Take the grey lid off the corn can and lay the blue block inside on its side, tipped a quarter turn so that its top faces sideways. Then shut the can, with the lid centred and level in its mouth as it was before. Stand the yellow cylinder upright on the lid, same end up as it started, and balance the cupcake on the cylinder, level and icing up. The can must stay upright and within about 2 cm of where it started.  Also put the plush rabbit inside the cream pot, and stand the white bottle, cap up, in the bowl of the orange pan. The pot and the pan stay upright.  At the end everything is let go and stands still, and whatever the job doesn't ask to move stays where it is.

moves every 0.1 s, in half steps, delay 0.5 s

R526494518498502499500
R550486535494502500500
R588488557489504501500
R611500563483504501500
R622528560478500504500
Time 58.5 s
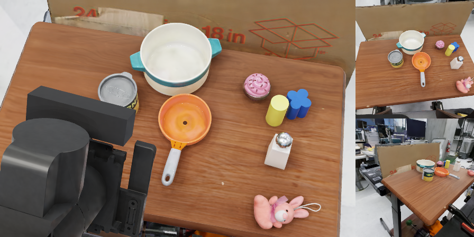C562 R478642302522565573596499472073

R624548555475498507500
R623570542474496509500
R622586533474496511500
R610600522476496512500
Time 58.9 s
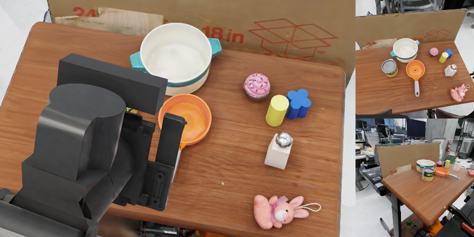C562 R488637310526564572595498468073

R604608515478496512500
R581608507482494513500
R567604505484494512500
R543592504487494511500
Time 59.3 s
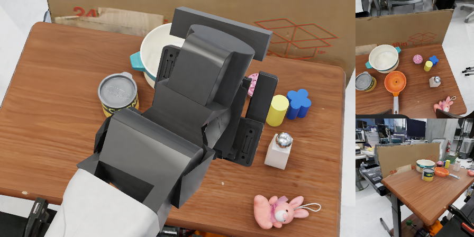C562 R512642321528570566593496464073

R526582510489494509500
R511570513493492508500
R504562516496494505500
R502556515497494503500
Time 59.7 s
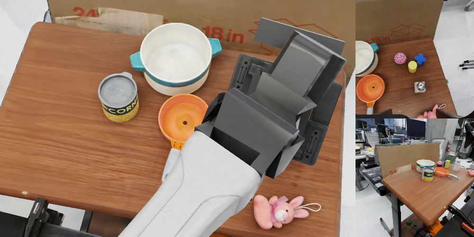C562 R533658325526577559593497463073

R502554513497494503500
R500558508494496505500
R497564503492496506500
R494558500491496508500
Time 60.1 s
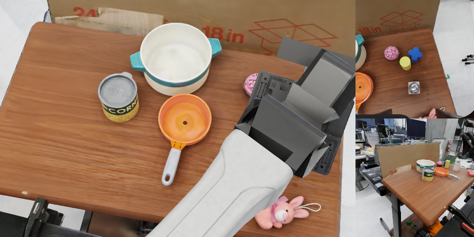C562 R536667326523580556593499464073

R492552500492496506500
R492546498494496507500
R492540498494498507500
R490540497494498507500
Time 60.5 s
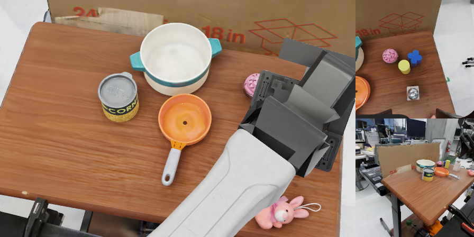C562 R538670328523579557593498464073

R491540495494498507500
R491540495492498506500
R491536495492498506500
R492526498494498505500
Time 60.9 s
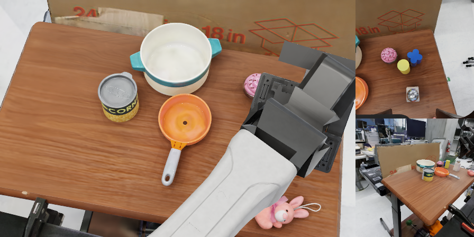C562 R538672328523579557594498465073

R492512498
R494500498
R496496501
R496494499
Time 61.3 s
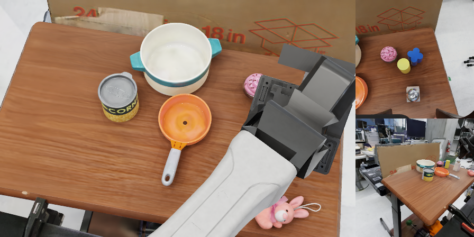C562 R538675328522580556594499465073

R498496499
R499496498
R499496498
R499496498
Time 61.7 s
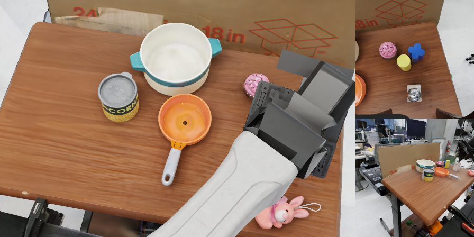C562 R537677328520581555594500465073

R499496498
R499496498
R501496498
R500494500
R500494500
R502494501
R502494501
R502492501
R502494501
R502494501
R504502507502498499495
R506512514503498497495
R510524524506496495489
R515536534506496495489
R517546536506494495492
R516558538503494497500
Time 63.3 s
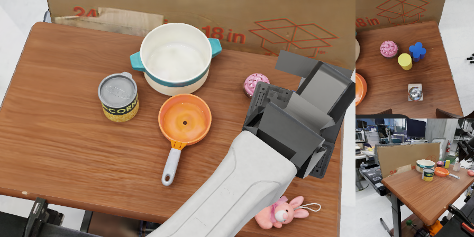C562 R537678328520582554594500466071

R514560531
R513554529
R512542524
R511536520
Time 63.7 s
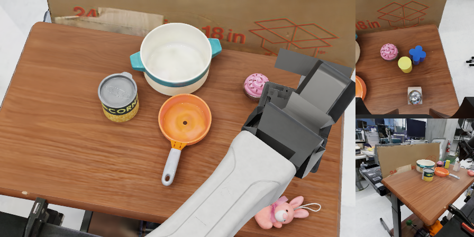C562 R538678329520580556594499467052

R510534515
R507536512
R504538509
R502538507
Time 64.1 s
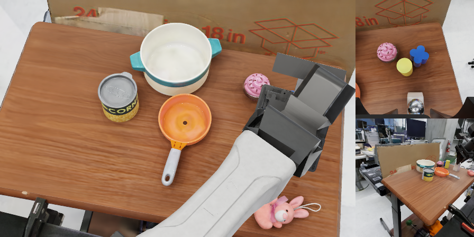C562 R539684332520580557595499469053

R503538505
R501540504
R501538504
R499536504
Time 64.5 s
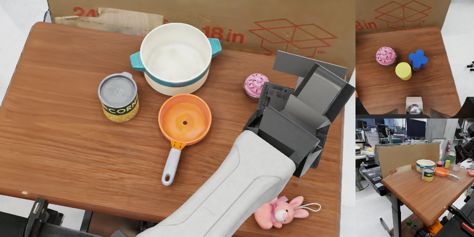C562 R540684334521578558595498469053

R499522502
R499506502
R501494502
R503490503
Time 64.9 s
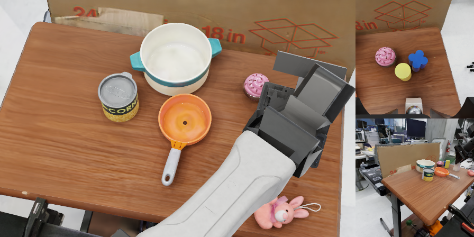C562 R540685334521578559595498469053

R501492502
R500492500
R500494500
R500494500
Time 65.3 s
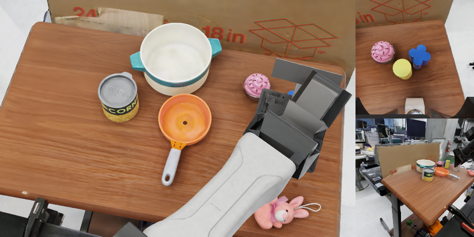C562 R540690334520580557595499469053

R500492500
R500494500
R500494500
R500494500
R500494500
R500494500
R500494500
R500494500
R500494500
R500494500
R500494500
R500494500500500500495
R500494500499500502495
R500494500499500502489
R500494500500500500489
R502496501500500500495
R502496501500500500489
R502496501500500500489
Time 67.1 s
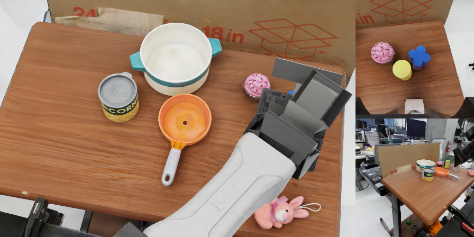C562 R540690334520580557595499469049

R502498501500500500489
R502502501500500500489
R502502501500500500495
R502502501500500500495
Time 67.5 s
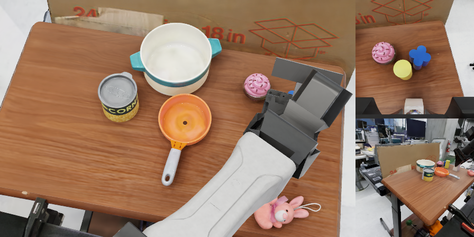C562 R539689334519580557595499469034

R502486501502500499495
R502470501503500497505
R495442503506500493500
R488416505511500491500
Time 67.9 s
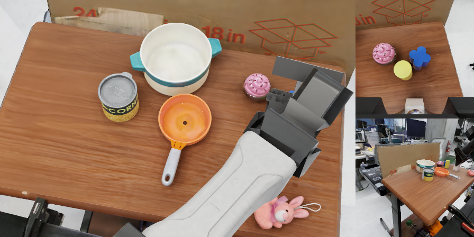C562 R539689334519580557595499469028

R468390511513498489500
R447382518513496489500
R415400521506494495500
R392426521500494500500
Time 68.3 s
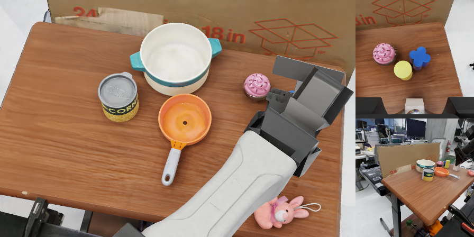C562 R539688334519580557595499469028

R377460516492496506500
R372476511490498507500
R386496505490500507500
R400514500488502507500
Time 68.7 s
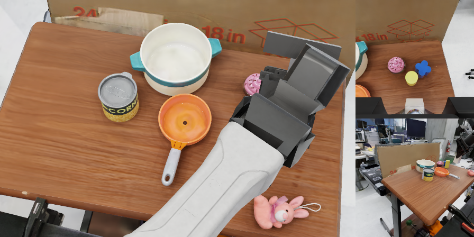C562 R533669338522573565596495473028

R432536497488504505500
R457552498488506505500
R482558499489506503500
R498554506494508500500
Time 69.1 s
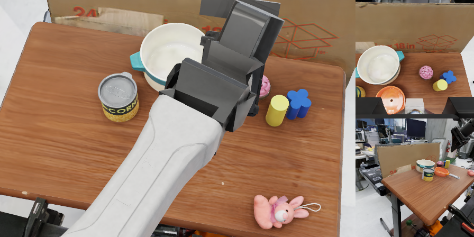C562 R511661344515573566598497481028

R510554509496508499500
R507566510496506499500
R505568510494504500500
R504566509494504500500
